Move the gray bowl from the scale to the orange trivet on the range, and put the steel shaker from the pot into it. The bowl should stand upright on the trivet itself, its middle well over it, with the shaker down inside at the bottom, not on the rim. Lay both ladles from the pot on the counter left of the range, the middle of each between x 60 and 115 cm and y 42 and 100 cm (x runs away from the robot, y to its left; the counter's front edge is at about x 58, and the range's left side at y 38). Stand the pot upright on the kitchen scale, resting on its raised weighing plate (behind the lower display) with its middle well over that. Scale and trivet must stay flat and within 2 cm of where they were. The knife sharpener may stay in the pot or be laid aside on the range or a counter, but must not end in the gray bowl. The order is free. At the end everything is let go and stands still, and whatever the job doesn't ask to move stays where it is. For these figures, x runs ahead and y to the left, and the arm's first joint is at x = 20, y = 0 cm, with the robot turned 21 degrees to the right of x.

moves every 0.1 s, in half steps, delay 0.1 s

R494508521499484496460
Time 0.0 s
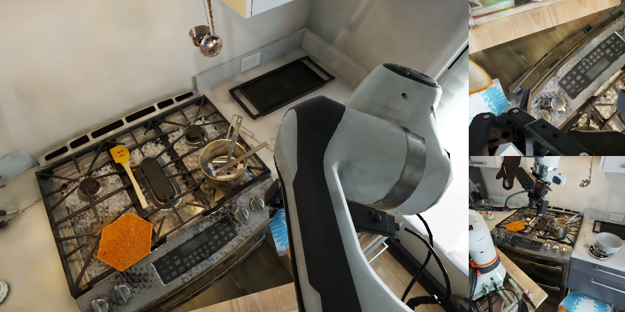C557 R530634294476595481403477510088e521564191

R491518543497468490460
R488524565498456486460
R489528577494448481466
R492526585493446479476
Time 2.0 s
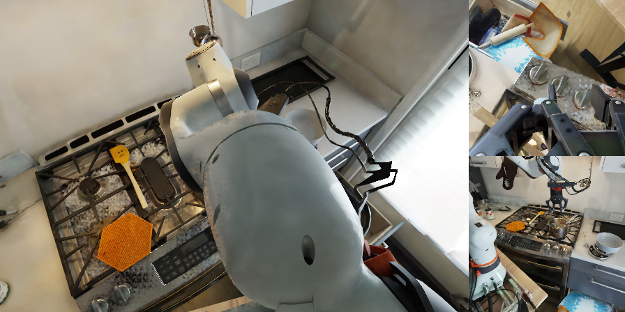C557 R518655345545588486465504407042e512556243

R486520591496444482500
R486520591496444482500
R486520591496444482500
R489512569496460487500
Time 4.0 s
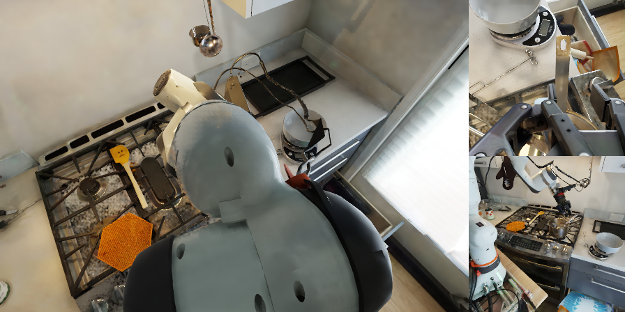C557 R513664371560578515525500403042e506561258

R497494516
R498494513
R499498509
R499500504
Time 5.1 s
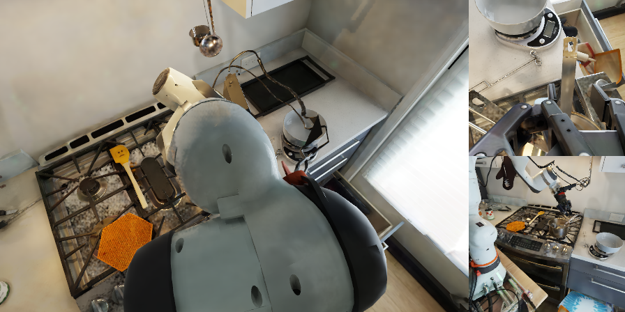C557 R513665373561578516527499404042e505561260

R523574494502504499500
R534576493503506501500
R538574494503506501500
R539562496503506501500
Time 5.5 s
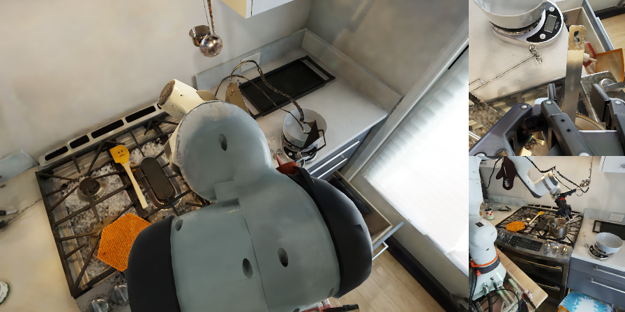C557 R516675374561578516527498404042e504563264

R537550496503504501500
R530536496
R525526494505504503500
R519518494505504503500
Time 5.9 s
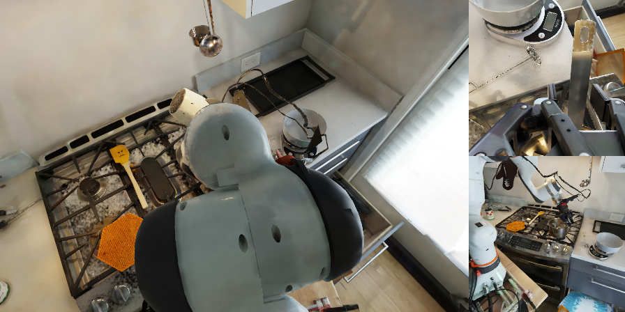C557 R520682375561578516527498404042e504565267

R516514491503504501500
R511510490
R509508489
R510506491
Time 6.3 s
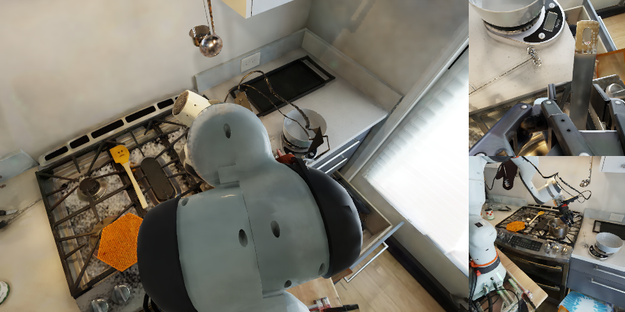C557 R521683375561578516527498404042e504566268

R510504491503504501500
R510504491505504503500
R510504491505504503500
R507504489503504501460
R505500490501502502460
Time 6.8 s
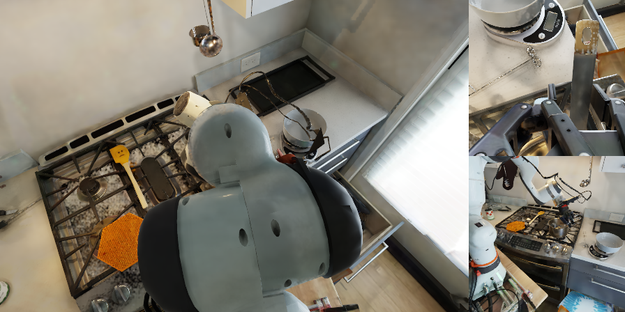C557 R522684374561578516526499403039e504566268

R502498493501502502460
R501494496501500502471
R499494496500500500481
R499494496500500500482
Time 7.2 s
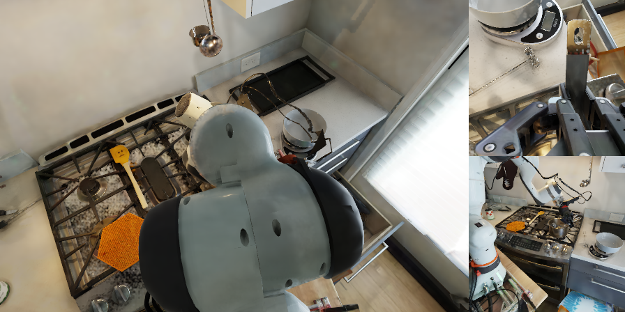C557 R522684374561578516525500403018e505565268

R499494496500500500482
R499496496500500500482
hold
hold
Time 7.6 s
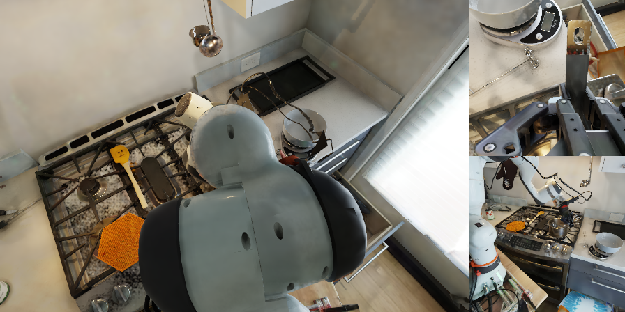C557 R522683374561578516525500403018e505565267

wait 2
R503478501
R507456502
R514428504
R520408502
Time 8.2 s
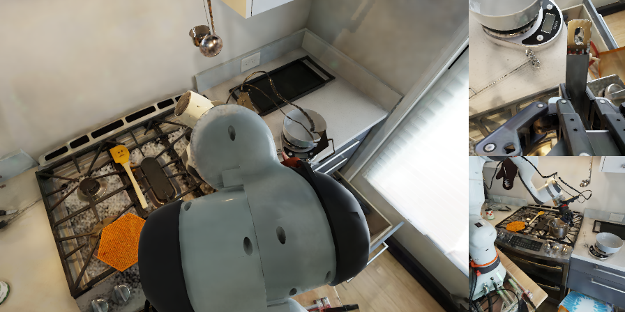C557 R522680374561578517526501403018e506564265

R524392503
R526384502
R524384503
R522388503494502502490
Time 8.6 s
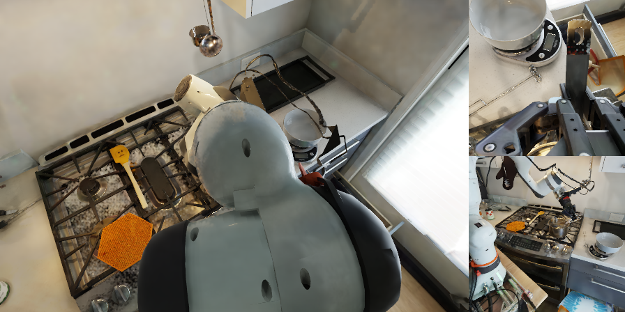C557 R526663375561577518526502403018e508560258

R514424504494502502490
R505458503492502502490
R501488502492502502490
R499502504492502502490
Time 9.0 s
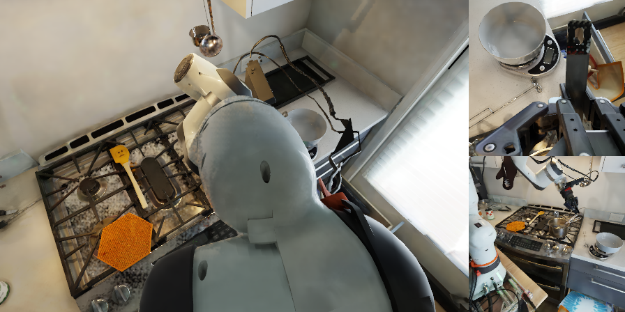C557 R528653374561577519526503403018e510558253

R499504504492502502490
R499504504492502502490
R498502507494502502490
R499502511
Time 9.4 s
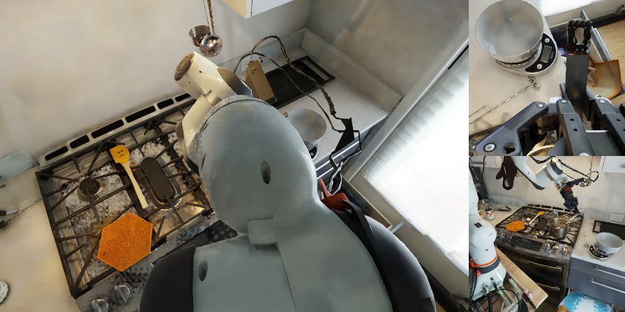C557 R528653374561578517526501403018e510559253

R499502511
R500502506
hold
hold
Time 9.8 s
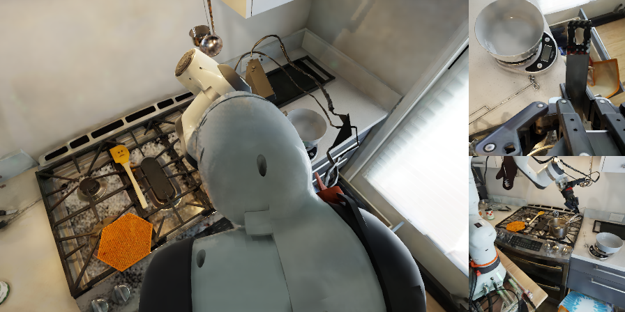C557 R527654375561578516525500403018e509559255

hold
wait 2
R475502481499500503490
R449506466497502505490
R425508451498504507490
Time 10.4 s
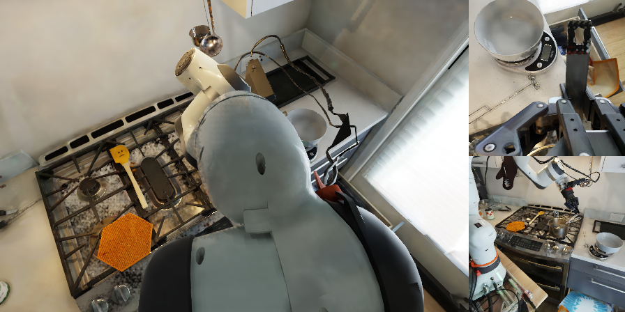C557 R524655374559579514524499403018e509559255

R432504453500504506490
R430504447500504506490
R430506441500506506490
R423508433501506508490
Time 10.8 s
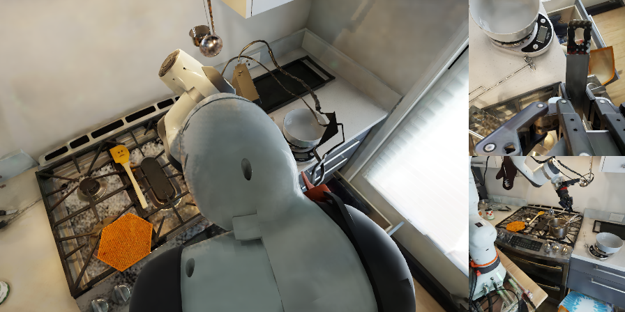C557 R515656370557581512524498403018e508559254

R436506441502506506490
R436506439502506506490
R435506435502508508490
R427508431501508508490
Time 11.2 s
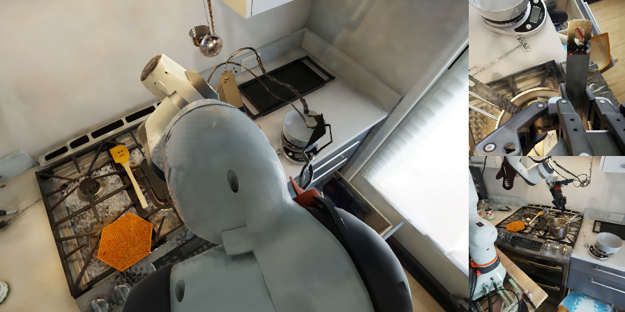C557 R502657362554584509521497402018e506558251

R441506441502506506490
R438506440502506506490
R436506439502508508490
R430508434501508508490
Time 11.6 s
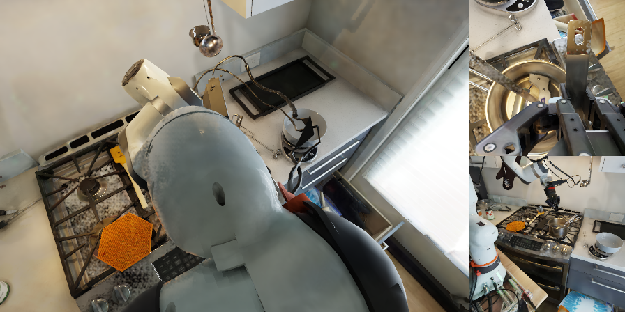C557 R493659356551586507520496402018e506558250

R443506443502508506490
R441506441502508506490
R438506440502508506490
R431508436502508508490
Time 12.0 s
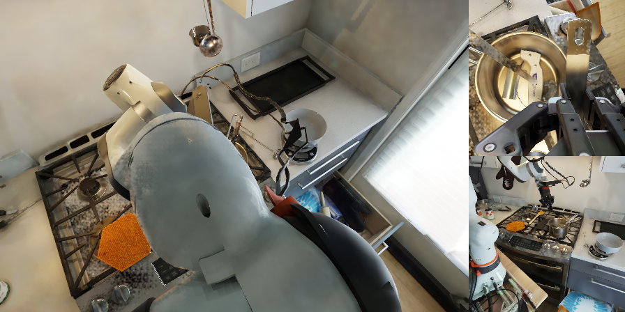C557 R482660350548588505518496402018e504558248

R444506445502506506490
R443506443502508506490
R443506441502508506490
R435506437502510506490
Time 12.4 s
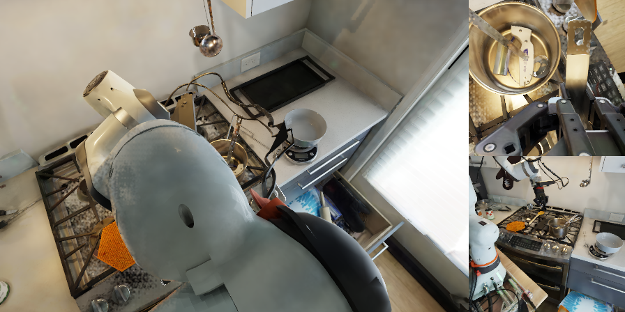C557 R472661343544590502516495401018e503558247

R447504446502508506490
R444504445502508506490
R442506445502508506490
R435506441502510506490
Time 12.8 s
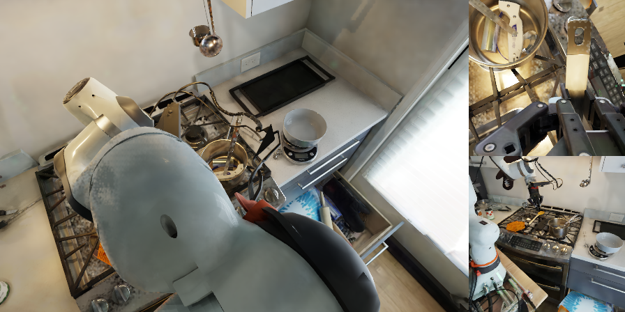C557 R461663336540592500514494401018e502558247

R446504450503508503490
R443506449501508504490
R440506450502510506490
R430508447500510506490
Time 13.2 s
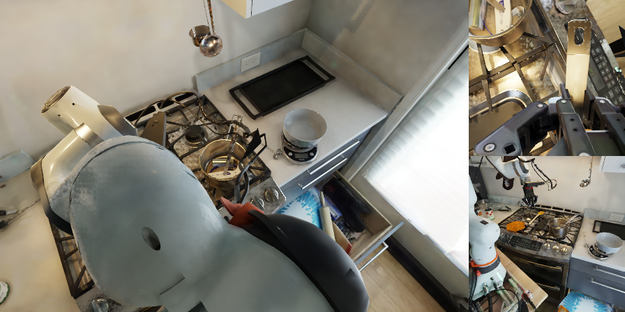C557 R450664327536593498512493401018e500558245

R442508458501508504490
R438508459501508504490
R434510459501510504490
R424512455500510506490
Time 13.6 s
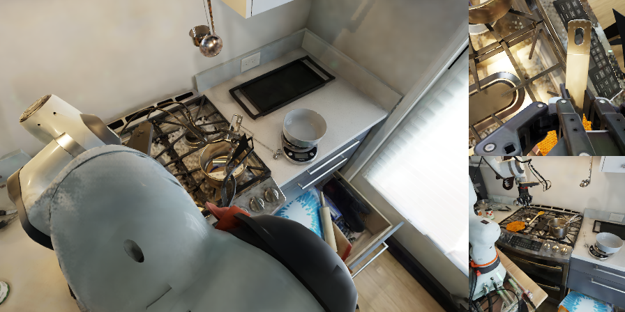C557 R442665321534594497511493401018e499558245

R436512464501510504490
R433512463501510504490
R429512462500510506490
R421514457500510506490
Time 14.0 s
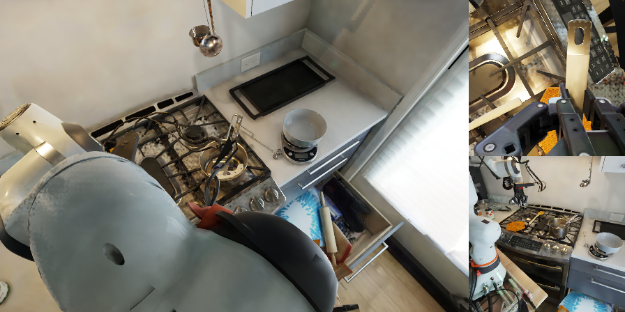C557 R431666314530595494509491401018e497559246

R433512467502510506490
R430514466502510506490
R425514464502510508490
R417516460501510508490
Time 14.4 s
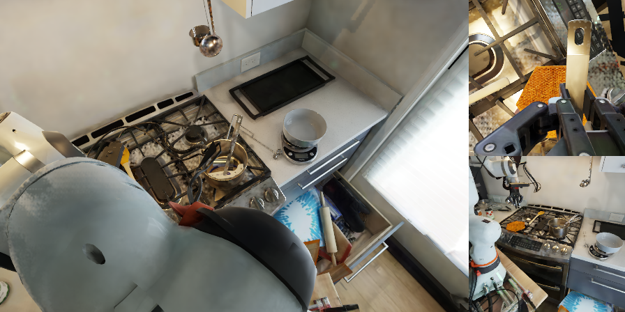C557 R421667308527596492506490401018e494560247

R429514469502508508490
R426516467502510508490
R422516467502510508490
R415518460501510508490
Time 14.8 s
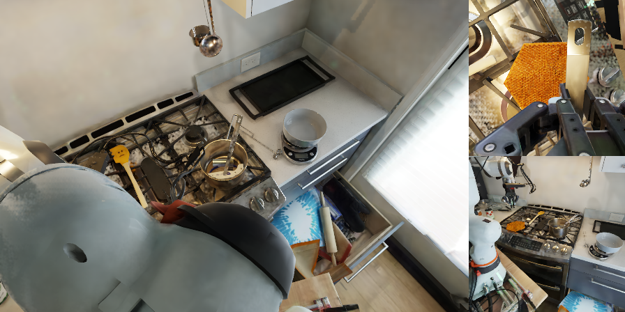C557 R411668301523597490505489401018e491561248

R428516467501510508490
R426518465501510508490
R421518465501510508490
R414518461501510508490
